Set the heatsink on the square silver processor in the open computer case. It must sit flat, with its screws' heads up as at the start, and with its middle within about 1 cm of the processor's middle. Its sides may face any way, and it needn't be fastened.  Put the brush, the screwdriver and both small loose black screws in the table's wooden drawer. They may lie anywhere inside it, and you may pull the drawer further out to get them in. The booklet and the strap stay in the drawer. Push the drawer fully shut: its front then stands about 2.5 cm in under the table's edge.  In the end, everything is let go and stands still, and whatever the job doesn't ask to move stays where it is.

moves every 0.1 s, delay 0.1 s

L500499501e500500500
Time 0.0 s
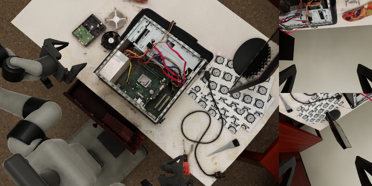C581 R537689222553564555462460583089e492713131 L449687311558562553433499574089e362708284

L500497504498499498500e501501501
L500495507496498496500e502501502
L500492511494497494500e503501504
L500488516493497493500e504501506
L500487520492496492500e505501507
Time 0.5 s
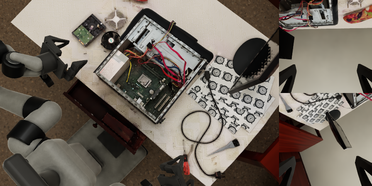C581 R537689222553564555462460583089e492713131 L450686313559563550432506573089e363708285

L501485523490495490500e506501508
L501486525488494489500e507501509
L502486529487494489500e508501510
L502486532486494488500e509500511
L503487534485494488500e510500512
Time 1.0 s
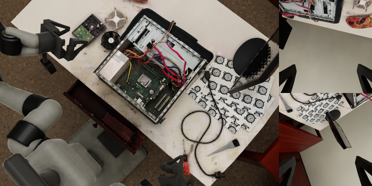C581 R537689222553564555462460583089e492713131 L451681326564564543428531562089e366708290

L504489536483493488500e511500512
L506493538482492488500e512499513
L507495540482492489500e512499513
L508500541481492490500e513498514
L510503541480492491500e514497514
